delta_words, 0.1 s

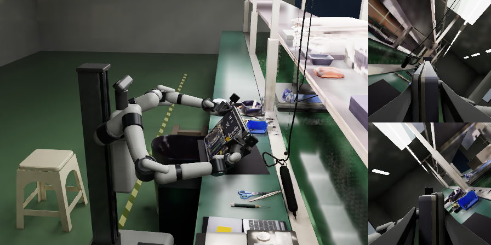R 258 653 1643, 33 -42 85, 77 64 2, 28. L 251 651 1963, 29 -33 -90, -78 -63 -2, 28. Base. Camera 832, 0 34 94, 100 0 0

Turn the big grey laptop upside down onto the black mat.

R right 0 tipaway 0 close 28 L right 0 tipaway 0 close 28 B500500500
